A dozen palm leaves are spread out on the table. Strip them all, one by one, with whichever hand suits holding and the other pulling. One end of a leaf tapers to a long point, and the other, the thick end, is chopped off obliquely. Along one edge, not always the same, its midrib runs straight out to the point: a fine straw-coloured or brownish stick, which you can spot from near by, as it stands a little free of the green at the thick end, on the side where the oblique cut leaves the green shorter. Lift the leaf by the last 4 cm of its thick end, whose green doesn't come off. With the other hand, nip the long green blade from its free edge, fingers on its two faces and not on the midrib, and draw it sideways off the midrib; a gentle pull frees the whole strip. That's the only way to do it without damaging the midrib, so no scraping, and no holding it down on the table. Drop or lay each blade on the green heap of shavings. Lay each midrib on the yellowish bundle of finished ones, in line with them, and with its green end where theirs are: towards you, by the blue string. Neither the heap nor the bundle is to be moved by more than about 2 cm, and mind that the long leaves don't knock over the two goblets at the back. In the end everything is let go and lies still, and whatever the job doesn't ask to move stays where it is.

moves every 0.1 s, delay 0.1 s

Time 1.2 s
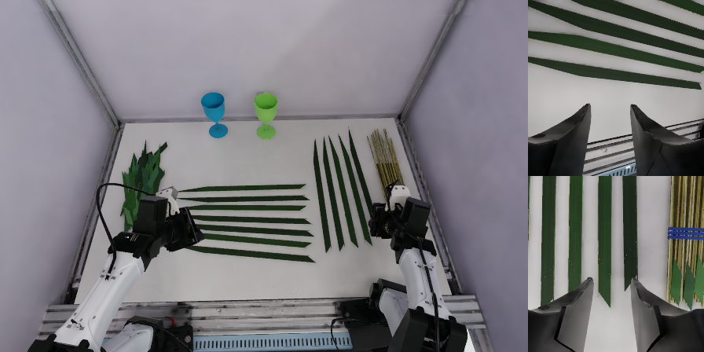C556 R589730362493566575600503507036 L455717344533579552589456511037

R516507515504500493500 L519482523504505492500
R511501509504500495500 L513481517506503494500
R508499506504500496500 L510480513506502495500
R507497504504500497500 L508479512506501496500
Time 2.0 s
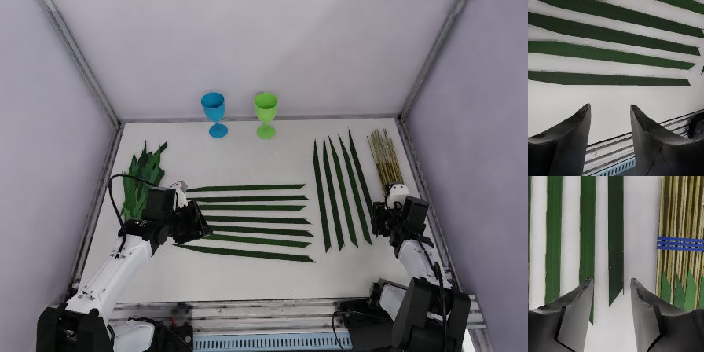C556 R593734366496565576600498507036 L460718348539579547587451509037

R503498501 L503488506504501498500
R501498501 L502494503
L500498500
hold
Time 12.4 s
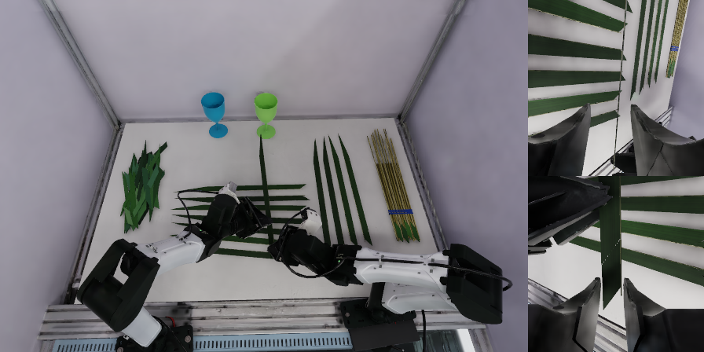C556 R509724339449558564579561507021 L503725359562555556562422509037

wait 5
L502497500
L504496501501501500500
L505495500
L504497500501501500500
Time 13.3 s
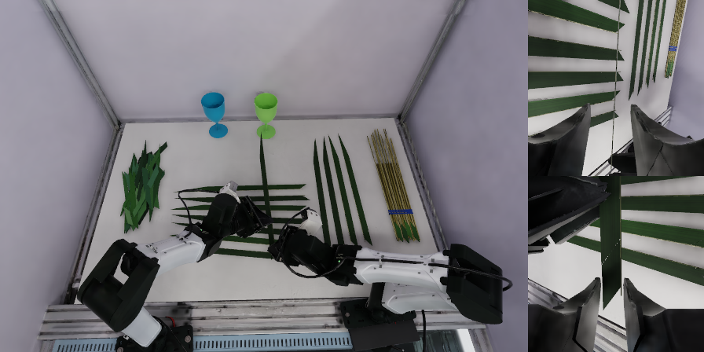C556 R510724339450559563579561507021 L504724359562554556561421508037

hold
L499502499
L499502499
L499502499
L499502499
L499502499
L499501499
L499502499
L499502499
L499501499
L499501499
hold
L499502499
hold
R500500500500500500490 L500502498500500500481
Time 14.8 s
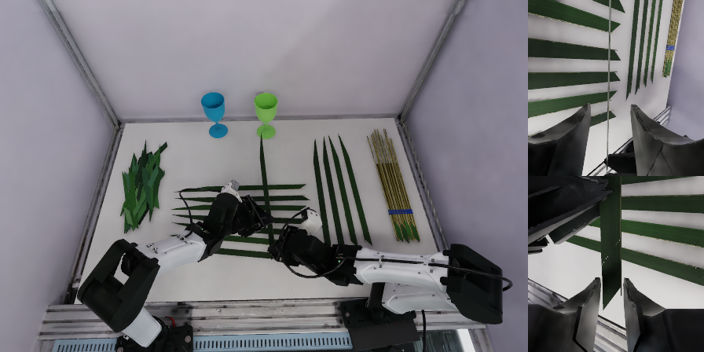C556 R510724339450559563579561507021 L505723359563554556561421507037

L500502497500501500481
L500502497500501500468
L500502497499501500481
L499502498500500500490
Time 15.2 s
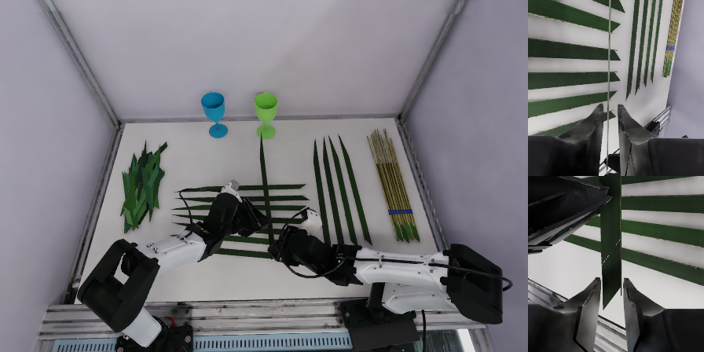C556 R510724339450559564579561507021 L505724359562554556562422507007

L501500498
L501501498
L500500498
L497500496499501500499
L493499494498502501499
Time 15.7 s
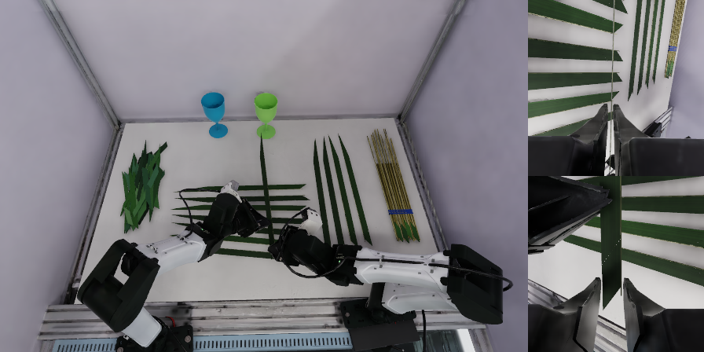C556 R510724339450559564579561507021 L505724359562554556562422507002

L485493493498503501499
L478487492498504502499
R514504502502498494490 L463489493500506505499
R531510504503497487490 L451494494501507509499
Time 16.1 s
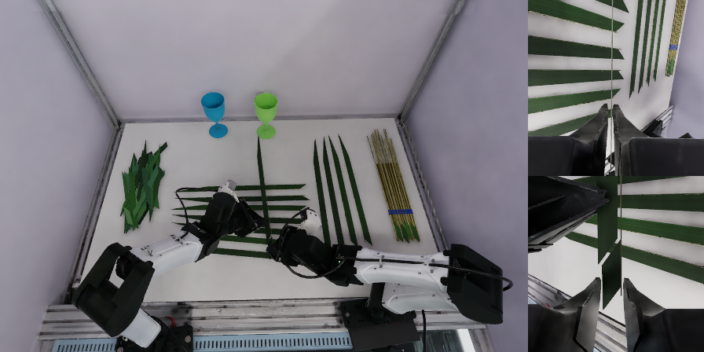C556 R508723338447557563578562508021 L501722358562555556563422506002

R552512510504496483490 L436502496503507514499
R565511513504495481490 L427510494502508518499
R572507515505494481490 L423514492501508519499
R574506514505492480490 L422514492500508519499
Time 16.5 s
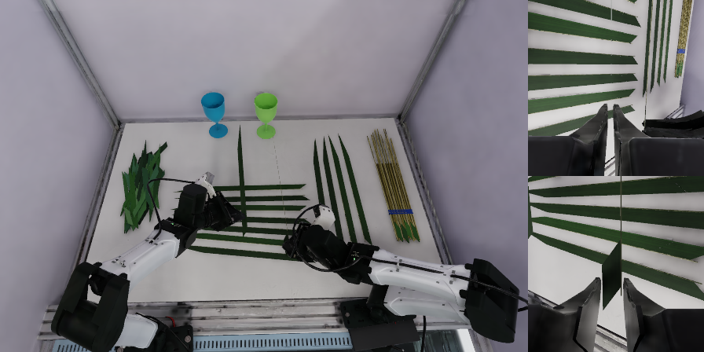C556 R523724343455560566584553509021 L483718362558557559569428502002

R574507514505490480490 L423514492500509519499
R573508514505489480490 L425512493500509518499
R572507515506489480490 L426507496501509518499
R570505516507489481490 L427500501502509517499
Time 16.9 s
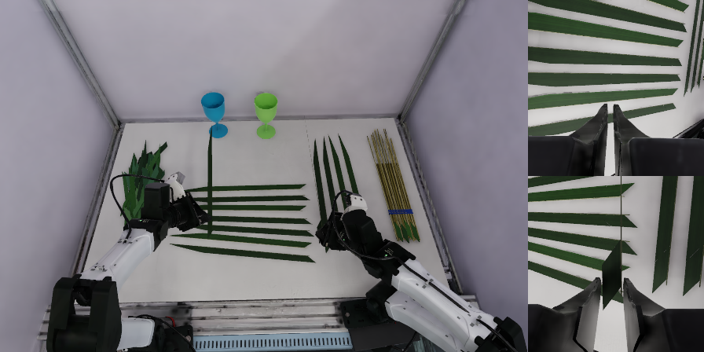C556 R548722351467561572591540508021 L457722362547566559581441502002

R570504516506490480490 L427498505503508517499
R570503518506490480490 L426502506501508517499
R571501519506491480490 L427510504499508516499
R574498523507492480490 L427514503497507515499
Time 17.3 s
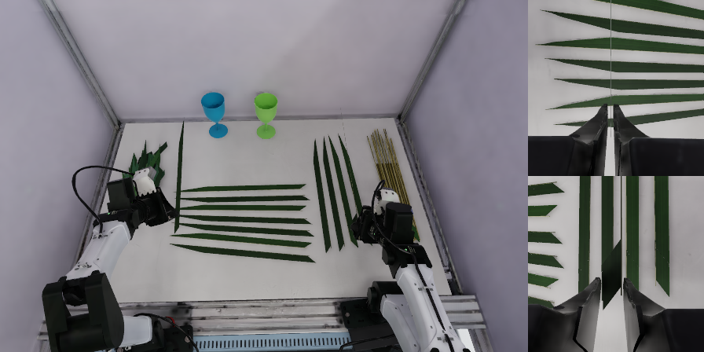C556 R575725356484564575597522502021 L433720366536570562589455499002

R576493527509493479490 L427515504498507515499
R580489532511493478490 L426515506498506515499
R576492530510494479490 L432519507498505513499
R574496528509495480490 L438523506496504511499
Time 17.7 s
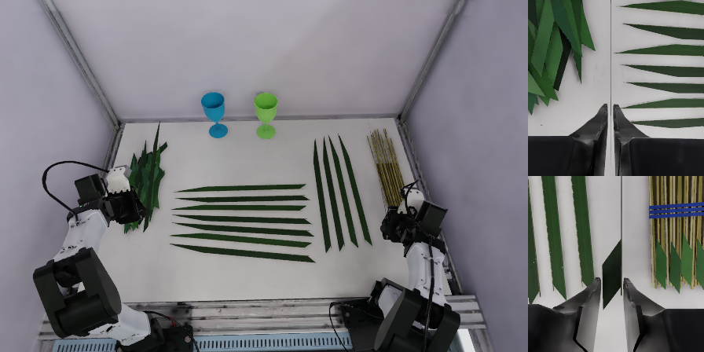C556 R599731359496570572600508497021 L409724369525575561595469499002

R557501523507496485490 L453526503496503507499
R544504519506496489490 L465525502496502505499
R527501516506496493490 L478520500496502502499
R518499514505497496490 L485514501497502501499
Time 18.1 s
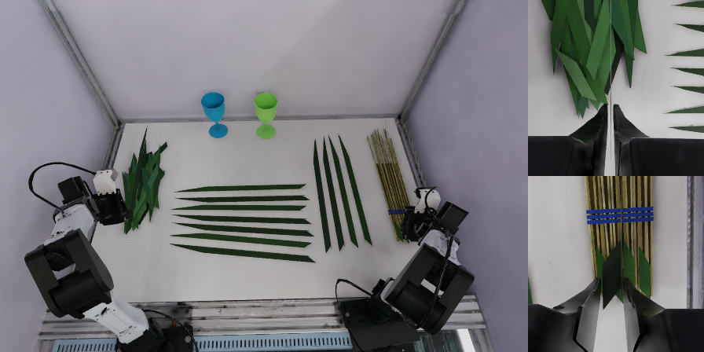C556 R614737361504571570600499496021 L396731370521578559597475499002

R512493514506497497490 L488507503
R508490513506497498490 L491504502
R507489512506497498490 L492502501
R507488512506497498490 L493502501
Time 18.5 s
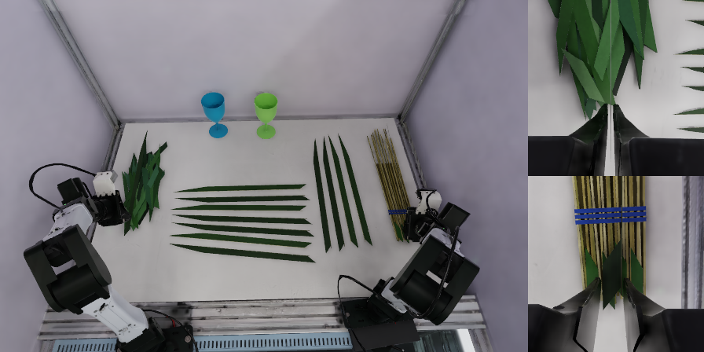C556 R617739361505572570600497496021 L394734370521579558597476499002

R507488511506497498490 L493502501
R507488511506497498490 L493502501
R506490510505498498490 L495502500
R503494507503498499490 L499503498
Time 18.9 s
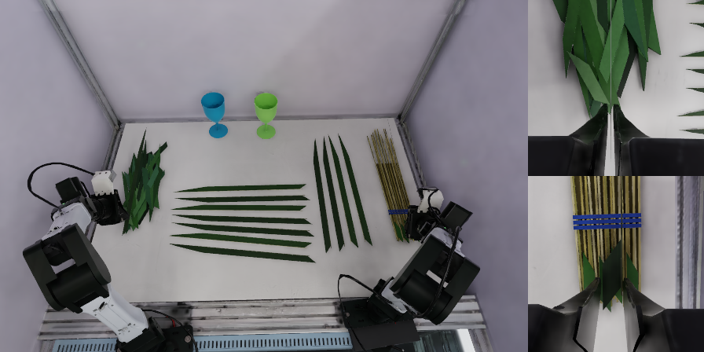C556 R618737363505569572600496497021 L392734371520579558597477498002

R500498503 L502502497
L503501498
L502500499
hold
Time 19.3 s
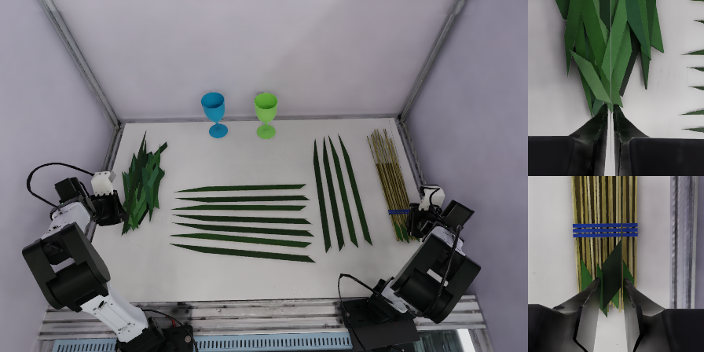C556 R619736364504568574600495499021 L392735370520580557597476498002

hold
hold
R498508497498500502490 L502507499499500499499
R496515496495500504490 L503514498497500498499
R496518495494500505490 L503517498496500497499
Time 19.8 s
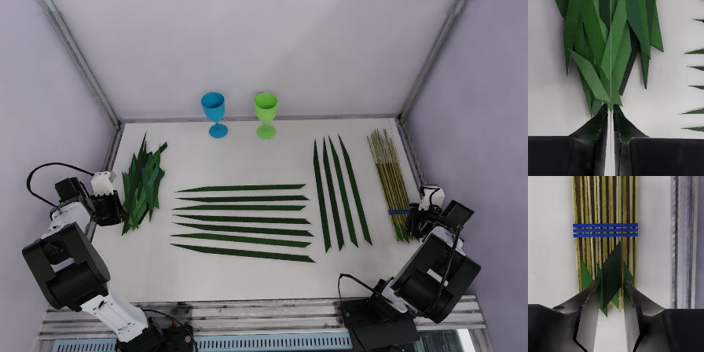C556 R619736364504568574600495499021 L392735370521580556597476498002

R496517495495500505490 L503518497496500497499
R498509497497500503514 L502511499498500498516
R499504498499500501507 L501503500500500500516
R499501499499500500505 L501500501501500500514
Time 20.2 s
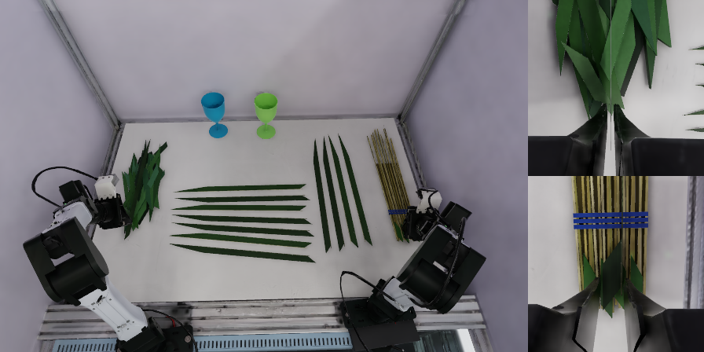C556 R618741363500572570600500499026 L393740369523582552596473500010

hold
hold
hold
hold
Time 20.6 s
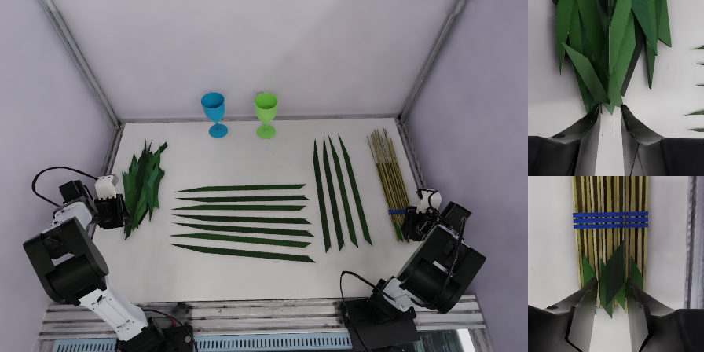C556 R618741363500572570600500499027 L393740369523582552596473500017

R498503494492501501500 L501499501501500500510
R496505488484502502500 L501499500500500500510
R495503490481501502500 L502498499500500500509
R493502491479500503500 L503497497499500499500
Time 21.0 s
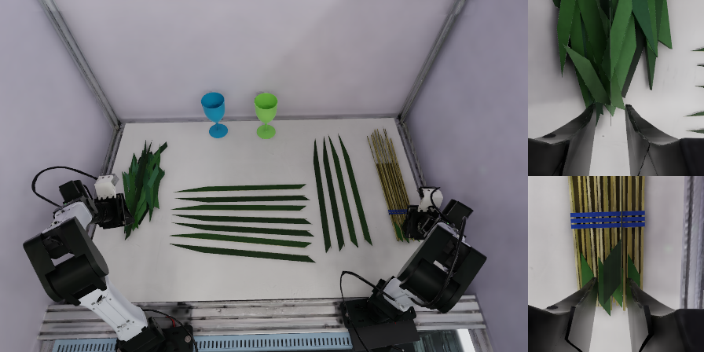C556 R618740363501574567600500499027 L393740369523582553596473500027

R491497491484501503509 L506486493497498499509
R491491490489502502509 L509474489495496499508
R482484489497503501507 L518455481492488503506
R474477489502503501500 L523437475492481508500
